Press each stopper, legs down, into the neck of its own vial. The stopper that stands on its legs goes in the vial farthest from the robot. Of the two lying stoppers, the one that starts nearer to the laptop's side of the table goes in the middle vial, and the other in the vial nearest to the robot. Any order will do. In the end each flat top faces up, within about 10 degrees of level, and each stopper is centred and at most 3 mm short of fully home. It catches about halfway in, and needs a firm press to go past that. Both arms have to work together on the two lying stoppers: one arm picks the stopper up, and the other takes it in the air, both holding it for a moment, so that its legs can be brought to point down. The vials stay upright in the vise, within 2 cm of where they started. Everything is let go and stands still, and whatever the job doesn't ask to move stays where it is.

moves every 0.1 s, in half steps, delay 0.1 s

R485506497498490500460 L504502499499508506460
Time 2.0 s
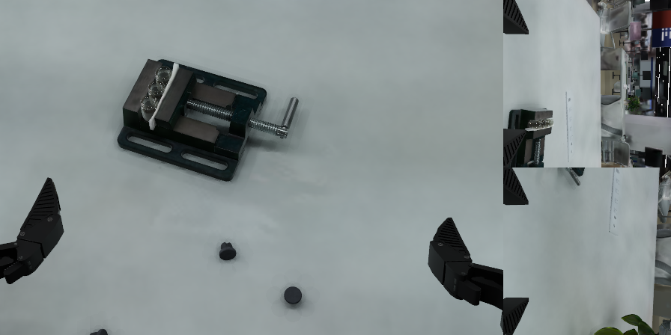C562 R561665325499560580600498503106e568655203 L440663341522525594597501476107e411656196

R468512491498478498460 L510504496500516514460
R455518486495468497460 L510506496501524520460e414478519
R446524481493462497460 L513508494500530524460e405472527
R444524483495462497460e587460489 L511512492499532529460
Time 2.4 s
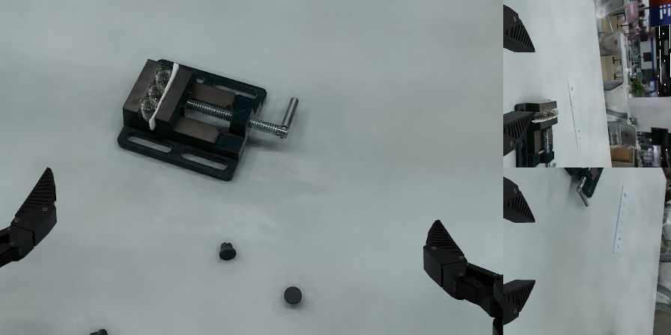C562 R553667323483562577597498523064e576651201 L442664340534528590591513462065e402654199

R444526481495462495466e586454495 L513510494499530527460
R448530479493460495478 L511510496500530524471
R444528481493460497491 L513510496500532524484
R446526483493460495500 L513510496501530526494
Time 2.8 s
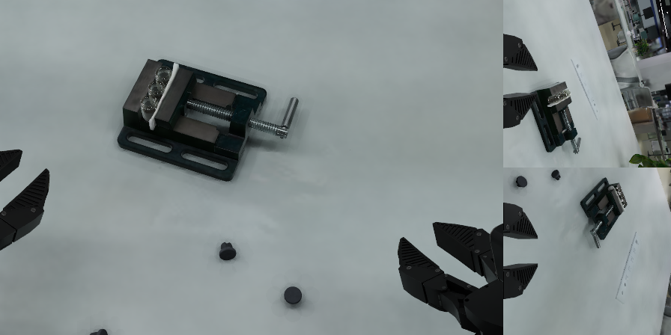C562 R541672319464565567587498549031e590643202 L446666338548536580576528442026e388648205

R444522483495460495500 L513506496501530526500
R445520487495460497500 L515508493500532524500
R445522485495462497500 L511508496500532524500
R451520488497466496500 L511508496500528524500
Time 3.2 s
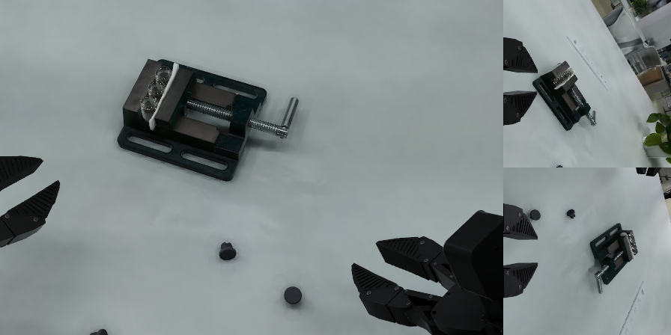C562 R529677315448568552570499572031e598636207 L449668336557545568555540427024e379642214

R457516489497470496500 L510506498501522520500
R468514491497476496500 L510504498500520514500
R484506499500486498500 L504504499499512508500
R486504498500488498500 L500500502501506506500
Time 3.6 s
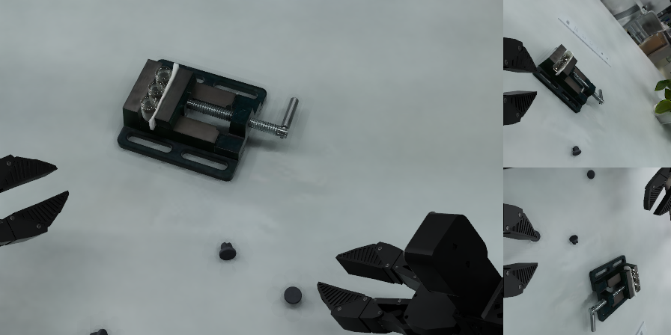C562 R521679313441569541557499582031e601633213 L450668336561551561540546421024e374637220

R483506497498488498500 L502502500501504504500
R483504497498488500500 L502502500501504504500
R486504498500490500500 L502502500501504504500
R490504500500490498500 L502502500501504504500
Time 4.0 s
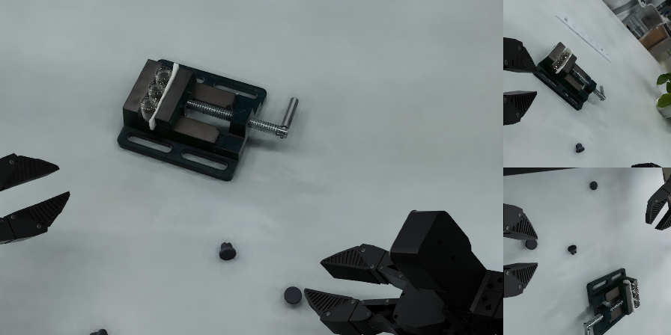C562 R518680312438570536550500587031e601632216 L451669336561553559537547420024e373636222

R487504498500490498500 L500502500499504504500
R488504500500490498500 L500502500
R491504497500494500500 L500500502500502502500
hold
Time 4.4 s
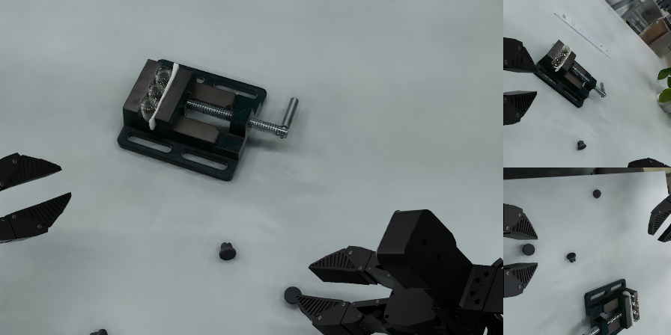C562 R516681312436571531544500590031e601632219 L451669335561554558534548419024e373636223

hold
hold
hold
R489510506
R479520510
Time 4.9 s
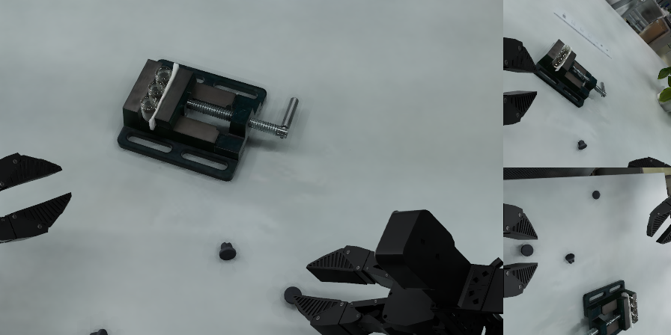C562 R515682312437571532544500590031e600632219 L451669336561554558534548419024e373635223

R477514506
R483512507
R485514509
R483514505
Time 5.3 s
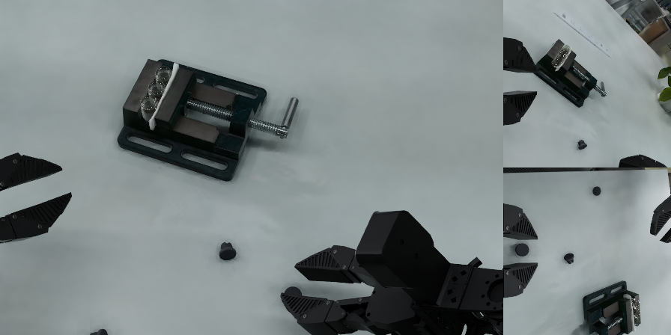C562 R512686313437571531544500590031e598634221 L451669336561554557534548419024e373635223

R489508504
R492506503
R494510503
R494512501
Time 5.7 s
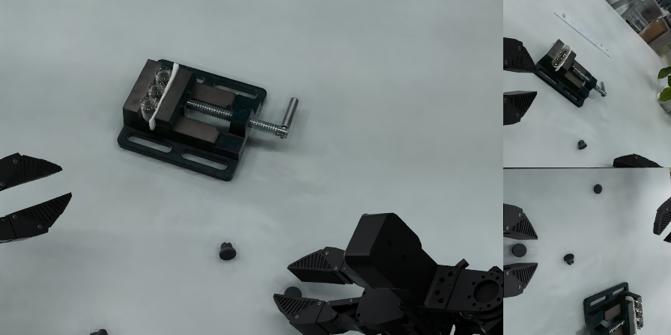C562 R511688314437571531544500590031e597635221 L451669336561554557534548419024e373635223

R496508501
R498508498
R496508499
R498508498
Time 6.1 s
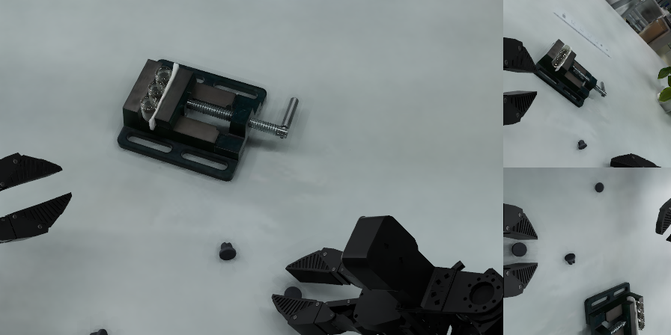C562 R510689314437571532544500590031e596636221 L451669336561554557534548419024e373635223

R496504499
hold
hold
R498500500500498500469
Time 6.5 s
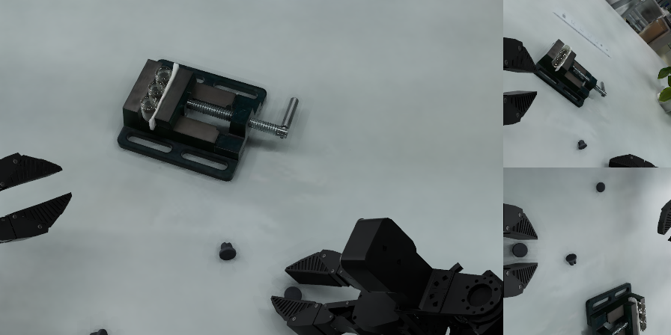C562 R510690314436571531544500590031e596636221 L451669336561554557534548419024e373635223

R498500500500498500469
R498498500500500500478
R498498500500500500483
R500498500500500500483
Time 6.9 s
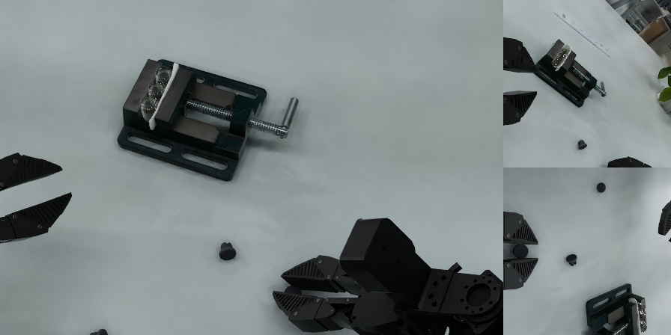C562 R510690314436571531544500590018e596636221 L451669336561554557534548419024e372635224

R500500500500500500483
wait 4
R500478502500508500490 L502502498499508506500
R500454502500516500490 L505504495500516512500
R482450525500518502490 L506502497503522516500
R470460548500518502490 L510504496501524518500
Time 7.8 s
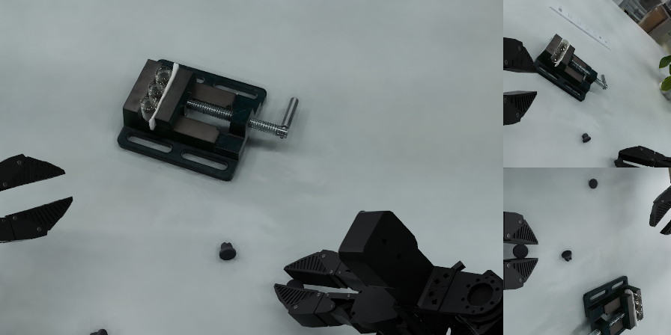C562 R510684315440571536552500585018e594637223 L452670334563559551522550416024e371633227

R470468548502514502490 L506502499500518514500
R471474552502512502490 L508500499500518514500
R468486558500512500490 L508504497501520516500
R464486561500512500490 L508500499502518514500
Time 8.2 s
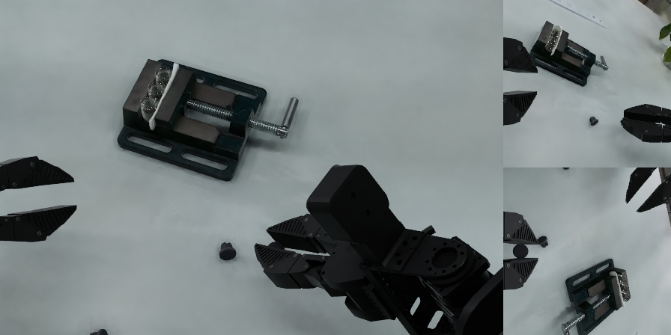C562 R504680326443571542560500580018e584641231 L454671333562566542503552414024e370630234

R464486561500512500490 L508502497500518514500
R464488563500512500490 L508504497501520516500
R466488559502510500490 L508502499502520514500
R466488559502510500490 L508502497500520514500
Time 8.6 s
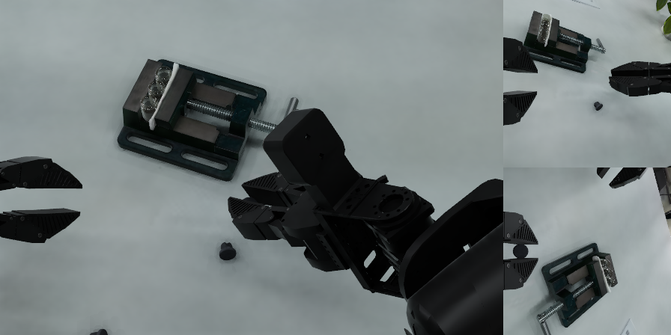C562 R497678338447571547566500575018e573642241 L455671332560572534486552416024e371628240

R466488563500512500490 L508502497501520516500
R466488559500510500490 L510500498500518514500
R466488559500510500490 L512500498500520514500
R466490563500512500490 L512502498500522514500
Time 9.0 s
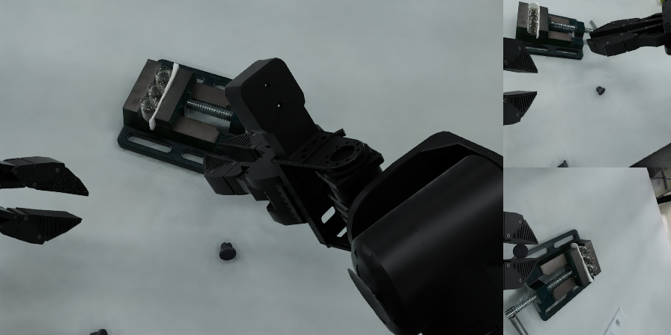C562 R491676350451571551572500569018e562640249 L456672331555579525468549419024e373627246

R466488559500512500490e459472546 L510500498502520512500
R466486559500512500490e463466545 L508502499502518514500
R468486562500510500490 L510502496501518516500
R467488555500510500490 L512500498500518512500
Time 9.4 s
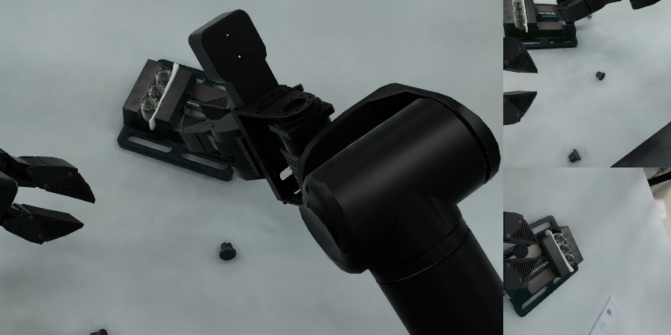C562 R484674362455571554578501563018e554635257 L457673330549585519452545425024e376627251

R482492534502506500490 L508498501501512506500
R482492527502504500490e492476522 L504500501501506504500
R487496529500506500490e492472526 L504502499501506504500
R489494530 L506500499
